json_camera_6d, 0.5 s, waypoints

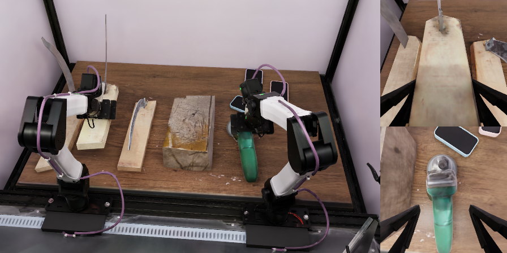R 201 11 1320, -1 31 95, 100 -1 1, 87. L -324 -55 1400, -1 6 100, 100 2 0, 84. Camera 1045, 0 -71 -70
{"right": {"position": [0.201, 0.011, 1.320], "rotation": [-0.012, -0.951, 0.309, 1.000, -0.009, 0.009], "gripper": 0.087}, "left": {"position": [-0.324, -0.055, 1.400], "rotation": [0.022, -0.998, 0.063, 1.000, 0.022, 0.005], "gripper": 0.084}}

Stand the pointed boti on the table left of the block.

{"right": {"position": [0.201, 0.011, 1.320], "rotation": [-0.008, -0.950, 0.311, 1.000, -0.004, 0.013], "gripper": 0.088}, "left": {"position": [-0.296, -0.048, 1.442], "rotation": [0.007, -0.999, -0.053, 0.995, 0.012, -0.095], "gripper": 0.044}}
